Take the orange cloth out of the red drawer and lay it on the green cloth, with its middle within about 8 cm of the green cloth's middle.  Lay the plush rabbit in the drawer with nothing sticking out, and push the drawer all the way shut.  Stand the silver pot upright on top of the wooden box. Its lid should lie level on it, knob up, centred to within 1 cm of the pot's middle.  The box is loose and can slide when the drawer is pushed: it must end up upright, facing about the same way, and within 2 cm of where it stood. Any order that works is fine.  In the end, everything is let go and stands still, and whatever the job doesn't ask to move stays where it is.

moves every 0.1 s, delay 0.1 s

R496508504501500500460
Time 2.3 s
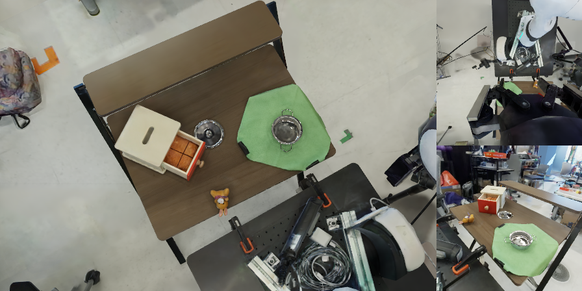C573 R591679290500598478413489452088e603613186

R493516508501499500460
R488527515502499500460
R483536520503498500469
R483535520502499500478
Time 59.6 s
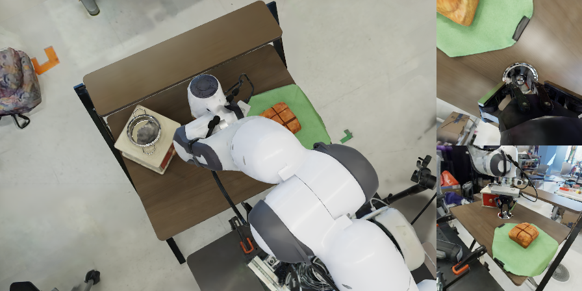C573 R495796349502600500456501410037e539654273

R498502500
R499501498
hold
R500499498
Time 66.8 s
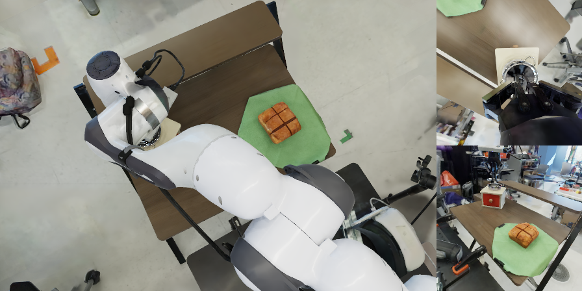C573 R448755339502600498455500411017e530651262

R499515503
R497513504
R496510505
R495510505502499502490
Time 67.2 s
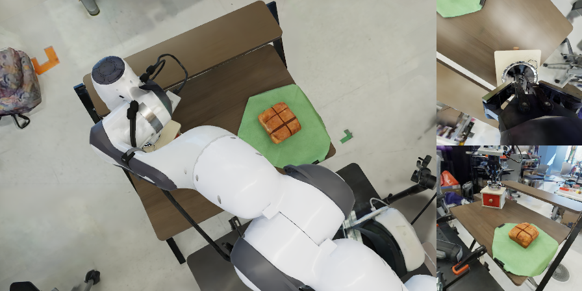C573 R449758339502600498455500411017e530651262

R495511505502499502490
R494510506502499502490
R494511506
R494512506502499502490
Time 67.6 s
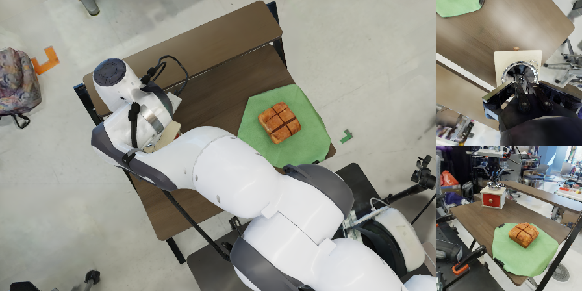C573 R449760339502600498455500411017e530652262

R494511506502499502490
R494509506502499502490
R494506506502499502490
R494505506501499502490
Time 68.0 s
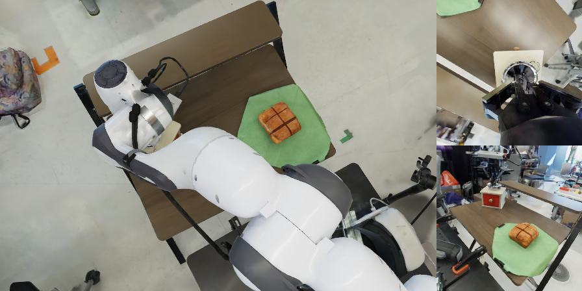C573 R449761339502600499455500411017e529652262

R494505505
R494505505
R495505504
R496505503
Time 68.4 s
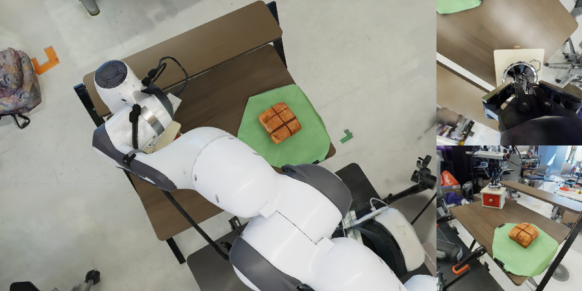C573 R448761340501600500456500410017e529652262

R497505502
R498505502
R498505501
R499505501
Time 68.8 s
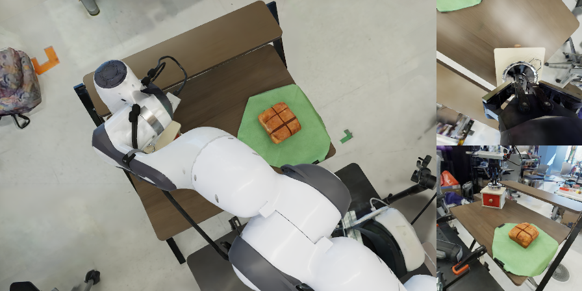C573 R448761340501600500456500410017e529653263

R500505500
R500503500
hold
hold
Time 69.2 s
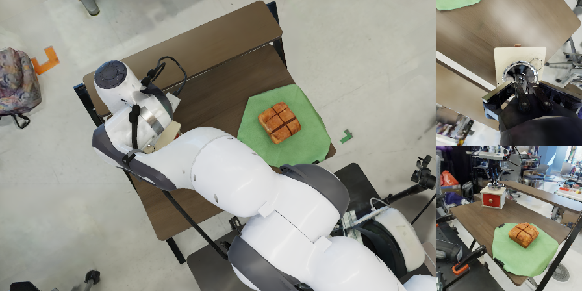C573 R448762340501600500456501410017e529654263

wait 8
R500501499500500501522
R500501499500500501522
R500501499500500501522
R501501498499500500514
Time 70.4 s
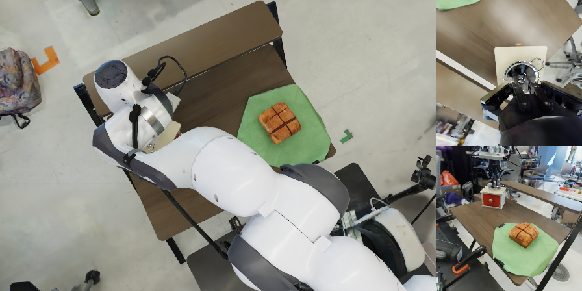C573 R448762341500600501456501410034e529654263

R500492495499500500505
R500483494
R504467492499500500540
R508452490499500500540
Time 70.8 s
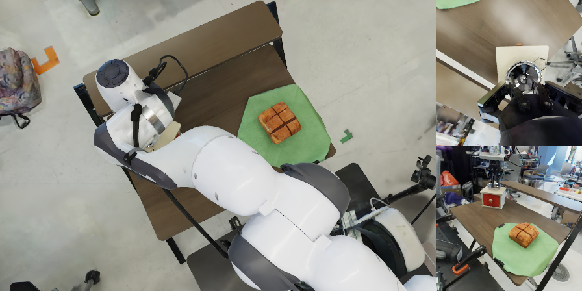C573 R448762342500600501456501410041e530653263

R515441487499500499540
R523435482498500499537
R527442480498500498528
R529452480498500498518
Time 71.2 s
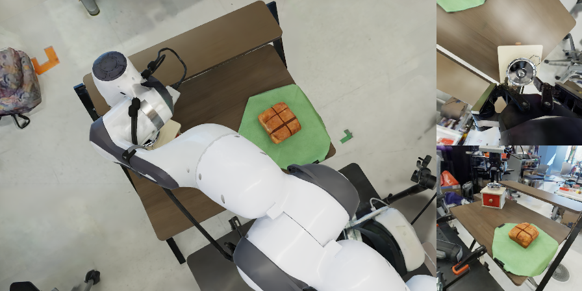C573 R448751342498600502456501410074e531648261

R526466482498499497509
R522477485498499497500
R519484487498500497500
R516486489498500497500
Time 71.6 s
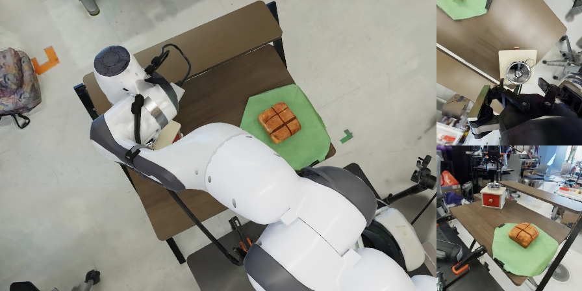C573 R451745339498600501456500410088e535642259

R515485490
R513484491
R512483493
R509486495
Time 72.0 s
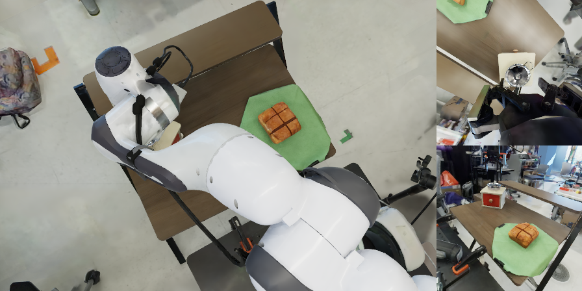C573 R453743337500600499456499410088e536640258

R506491498
R503497500
R501502501
R499504502
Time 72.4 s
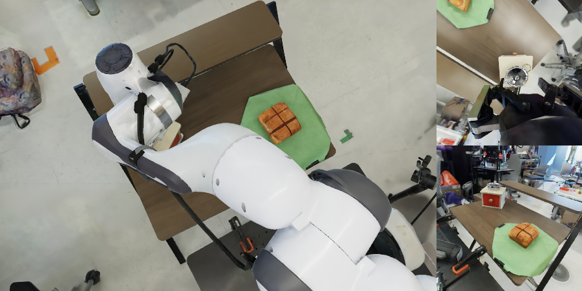C573 R455740336500600499456499410088e537637257

R498504502
R497502503
R496502503
R496502503
R496502503
R496502503
R496501503
R496501504
R496501503
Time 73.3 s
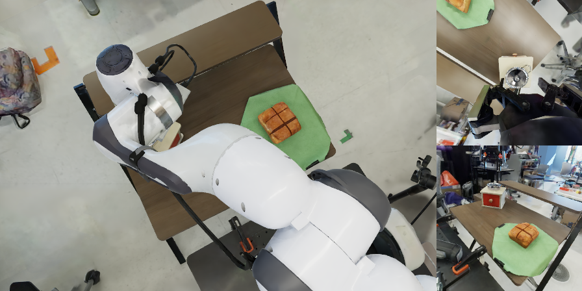C573 R455741336501600499456500410088e537638257

R497500502
R499500501
hold
hold
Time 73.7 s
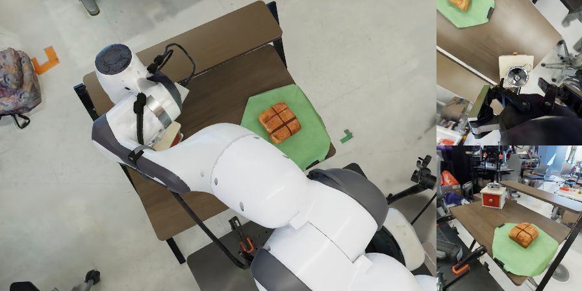C573 R454741337500600499456500410088e537638257

hold
hold
hold
hold
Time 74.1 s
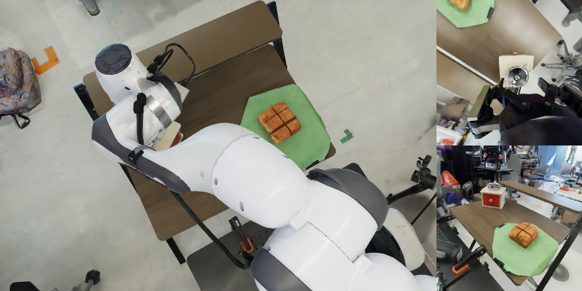C573 R454741337500600500456500410088e537638257

hold
hold
hold
hold
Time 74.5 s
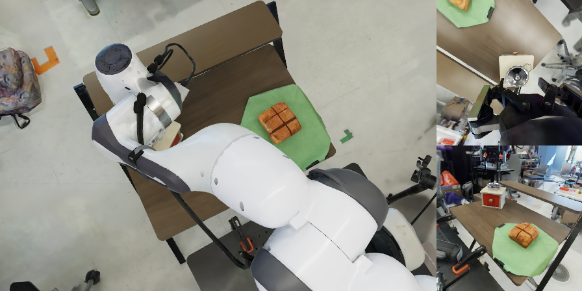C573 R454741337500600500456500410088e537638257

hold
hold
hold
hold
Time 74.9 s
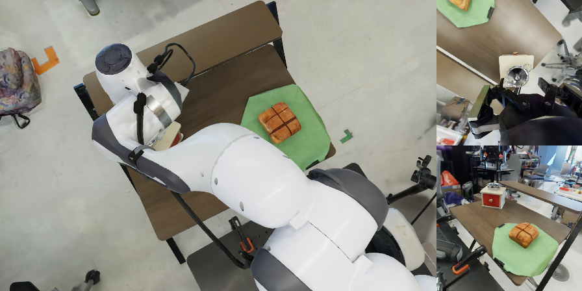C573 R454741337500600500456500410088e537638257

done
